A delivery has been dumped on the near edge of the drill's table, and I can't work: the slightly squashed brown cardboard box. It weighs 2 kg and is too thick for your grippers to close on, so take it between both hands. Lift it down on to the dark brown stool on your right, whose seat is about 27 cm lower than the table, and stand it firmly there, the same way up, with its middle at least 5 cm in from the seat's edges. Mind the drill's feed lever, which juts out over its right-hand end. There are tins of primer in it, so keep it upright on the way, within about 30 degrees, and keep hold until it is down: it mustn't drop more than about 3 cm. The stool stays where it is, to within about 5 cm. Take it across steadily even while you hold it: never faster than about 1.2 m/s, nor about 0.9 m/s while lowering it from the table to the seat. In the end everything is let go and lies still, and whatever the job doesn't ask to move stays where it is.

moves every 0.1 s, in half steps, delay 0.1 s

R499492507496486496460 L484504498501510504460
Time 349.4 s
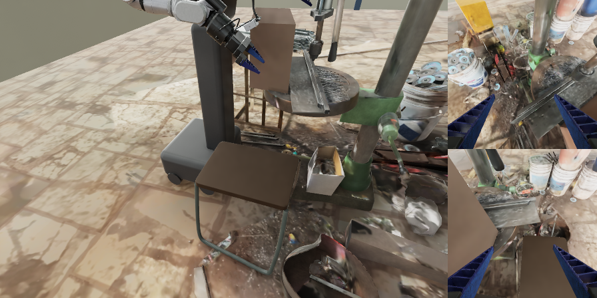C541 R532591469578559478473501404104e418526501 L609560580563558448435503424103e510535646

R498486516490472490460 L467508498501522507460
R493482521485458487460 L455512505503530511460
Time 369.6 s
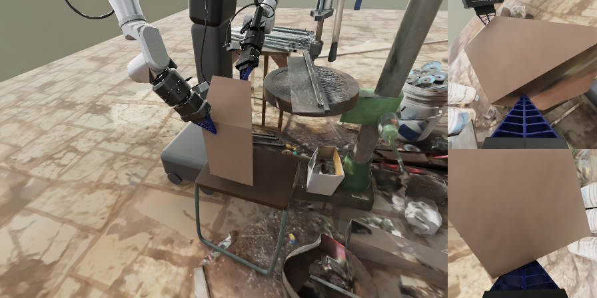C541 R488621407558581508574452452000e434507441 L510614476465560428445549568000e551550587

R524526555513496493500 L471476462482504501500e502496473
R527522555513494493500 L472472460482506501500
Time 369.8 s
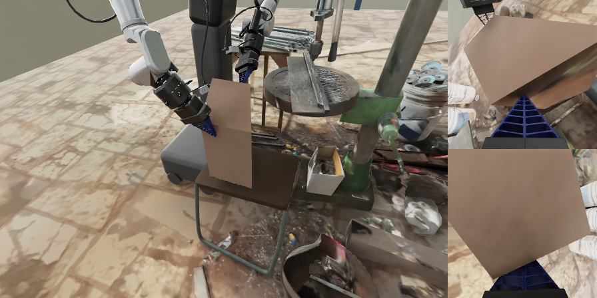C541 R487624407557582507574453452000e435509441 L510617476466561428446550568000e551550586

R527520555511494494500 L469470460483506503500
R527522555513496493500 L468470459483506503500
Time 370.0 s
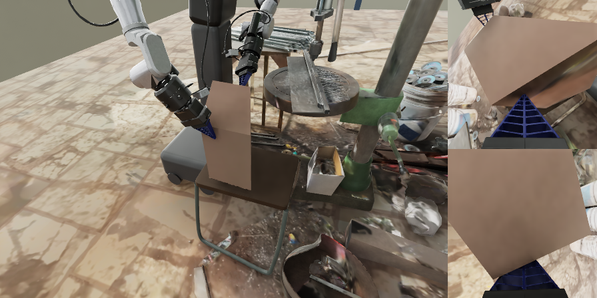C541 R487626407556582506574453452000e435512442 L510620476466561428448552568000e551550585

R525524557513496493500 L468472459483504503500
R527522558513494493500 L468470459483504503500
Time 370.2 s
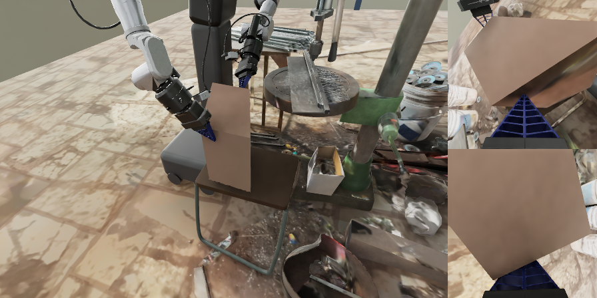C541 R486629407556583505574453452000e436513442 L509622476466561428449553568000e550550584

R529518558513494493500 L466466460483504506500
R528518557513494493500 L465464459483504506500
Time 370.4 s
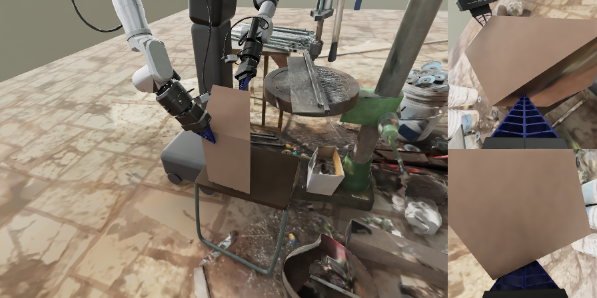C541 R486631407555583505574454452000e437515443 L509625476467561428450554568000e549550583

R528516557514494492500 L466462457483504506500
R529514558513494490500 L466460457483504506500
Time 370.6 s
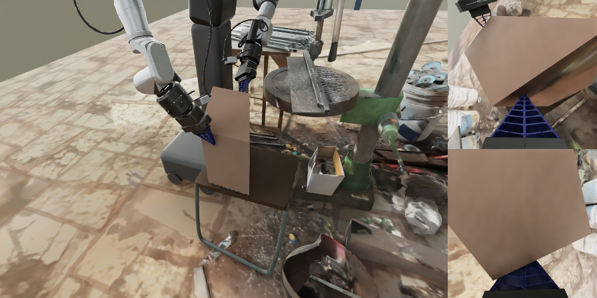C541 R486633407555584504575454452000e437517443 L509627476467561428451554568000e549550583

R531508560513494490500 L466456457484504504500
R532508558514494492500 L468454456484504504500
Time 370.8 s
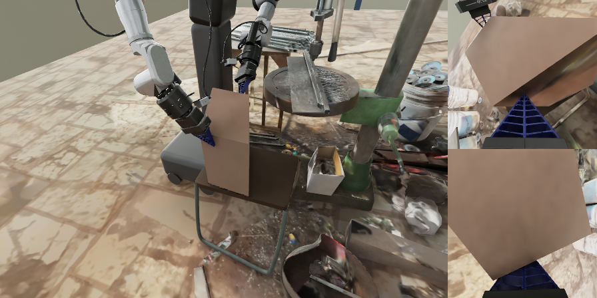C541 R485635408554584504574454452000e438518443 L509628476467561428452555569000e548551582

R532510555514494492500 L465454456483504506500
R532512558514494492500 L465456456483504506500
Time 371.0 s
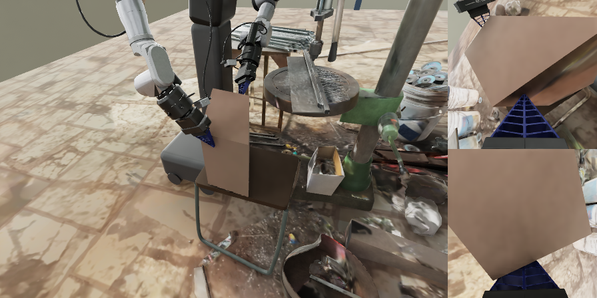C541 R485635407554584504575454452000e438519444 L509629476467561428453555569000e548551581

R531510560514494492500 L465456456484504507500
R531510560514494492500 L465454456484504507500
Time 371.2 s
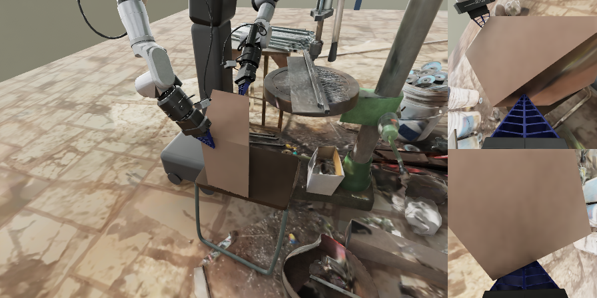C541 R485636407554584503575454451000e439520444 L508630476467561428454556569000e547551581

R532510561514494492500 L465454456483504506500
R531510560514492492500 L463454455482504507500
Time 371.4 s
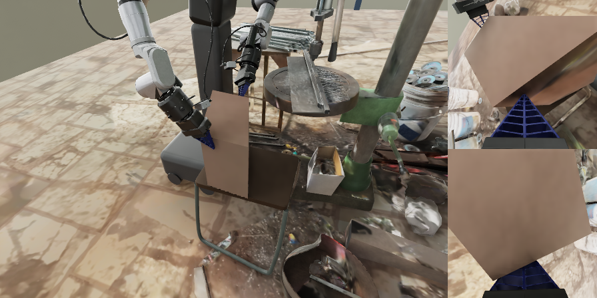C541 R485637407553584503575455451000e439520444 L509631476467562428454556569000e547551580

R531512560514492492500 L463454455482504507500
R532510561516494490500 L463454455483504506500
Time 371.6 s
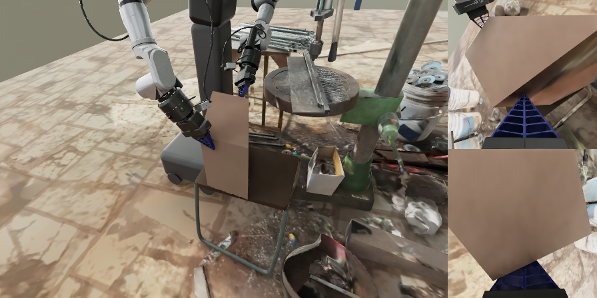C541 R485638407553585503575455452000e439521444 L508632476467561428455557569000e546551579

R532512564514494492500 L465454456484504507500
R531514565514494492500 L463454457484504507500
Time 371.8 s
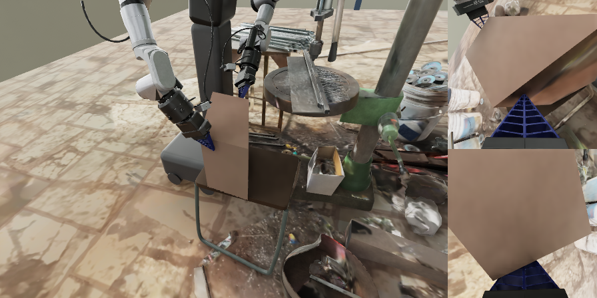C541 R485638407553585503575455451000e440522444 L508633476467561428455557569000e546551579

R529516567514494492500 L463454457484504507500
R529516569514494492500 L465454459484504507500
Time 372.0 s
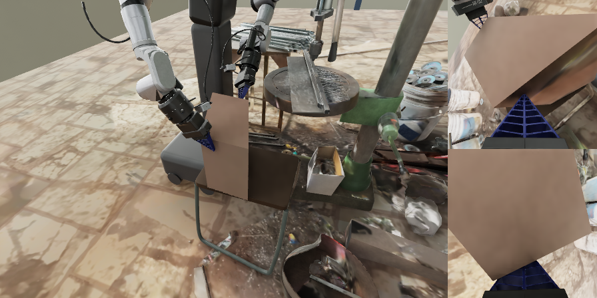C541 R485639406553585503575454451000e440522444 L508634476467561428456557569000e546551578

R531512571514492492500 L465452459484504507500
R529510569514494492500 L463446457484502507500
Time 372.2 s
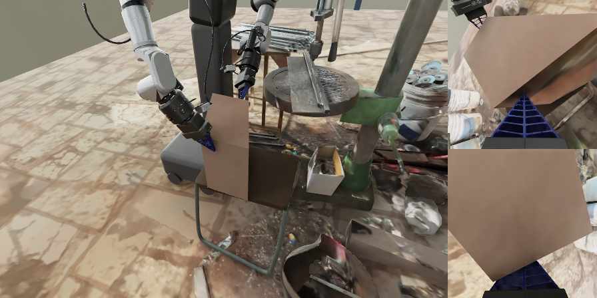C541 R485639407554584503575454452000e440523445 L508634476467561428456558569000e546551578

R529510569516494493500 L463444457484502507500
R529510569516494493500 L465444459486502508500
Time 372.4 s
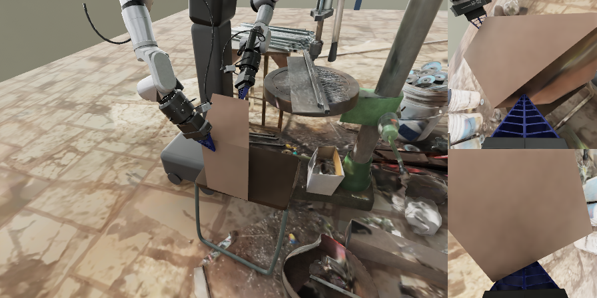C541 R485639407554584502574454451000e440523445 L508635476467561428456558569000e545551578

R528508571514492492500 L465444459486502508500
R528508571514492492500 L466446457486502508500
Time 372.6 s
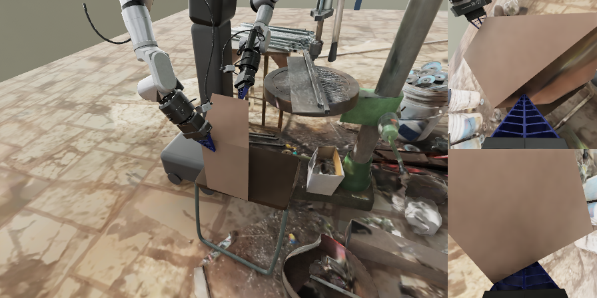C541 R485639407553584502574454451000e440523445 L508634476467561428456558569000e545551579

R528508571516492493500 L468446459484502507500e496496482
R528508571517492492500 L468446459484502507500
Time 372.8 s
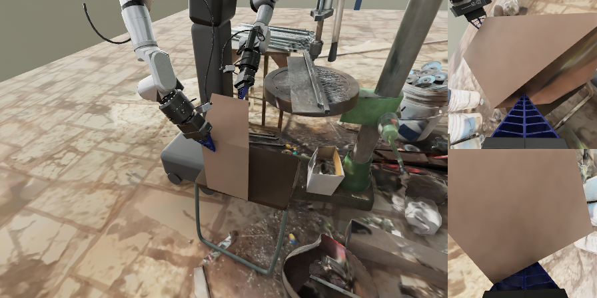C541 R485639407554584502574454451000e440523445 L508635476468561428456558569000e545551578

R528508571516492493500 L465444459483506508500
R528508571516492493500 L466444457484504510500
